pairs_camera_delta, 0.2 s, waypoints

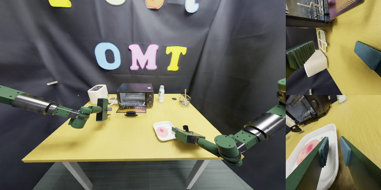R 227 243 563, -38 2 93, 90 26 36, 24. L -289 121 686, 0 16 99, 1 99 -16, 85. Base. Camera 491, 0 -90 -44

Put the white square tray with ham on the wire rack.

R: position x=-2 y=+0 z=+0 rotation rx=+0.0 ry=-0.2 rz=+0.3 grip=-2 | L: rotation rx=+0.2 ry=+0.3 rz=+0.0 grip=+1 | base forward=+0 left=+0 turn_left=+0.0
